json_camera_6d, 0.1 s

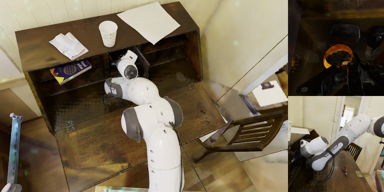R -162 -237 1209, -28 -36 89, -95 24 -20, 3. Camera 1017, 13 -47 -88
{"arm": {"position": [-0.162, -0.237, 1.209], "rotation": [0.141, 0.900, 0.413, -0.948, 0.243, -0.205], "gripper": 0.003}}

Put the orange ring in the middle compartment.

{"arm": {"position": [-0.162, -0.237, 1.209], "rotation": [0.139, 0.900, 0.413, -0.948, 0.241, -0.207], "gripper": 0.017}}
